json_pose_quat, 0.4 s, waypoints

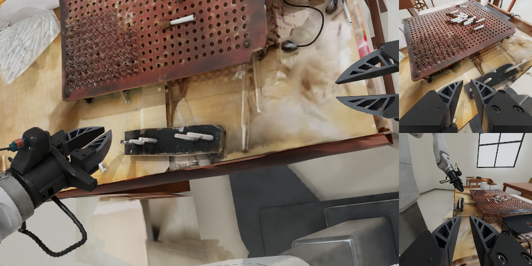R 225 -146 141, 12 97 -21, 99 -12 -1, 17. L 252 252 86, 51 -34 -79, -54 -84 1, 26. Camera 110 -236 709, 16 45 -88, -13 -88 -47
{"right": {"position": [0.225, -0.146, 0.141], "rotation": [0.418, -0.584, -0.513, -0.470], "gripper": 0.017}, "left": {"position": [0.252, 0.252, 0.086], "rotation": [0.095, 0.907, -0.268, 0.310], "gripper": 0.026}}

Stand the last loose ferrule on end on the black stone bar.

{"right": {"gripper": 0.018}, "left": {"position": [0.261, 0.285, 0.073], "rotation": [0.022, 0.979, -0.100, 0.178], "gripper": 0.027}}
